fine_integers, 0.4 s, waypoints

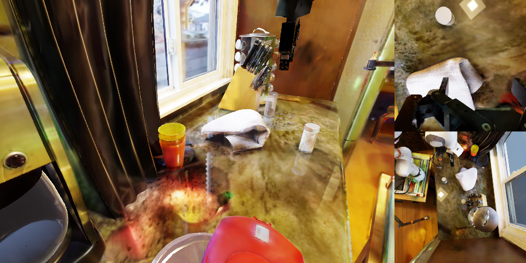R 406 52 283, -4 -8 -100, -27 96 -7, 87. Camera 207 594 376, 61 -63 -48, -72 -69 -1
40631,5203,28295,4255,-30615,1213,8743

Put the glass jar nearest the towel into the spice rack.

32707,-5255,15574,6736,-25427,1808,8743
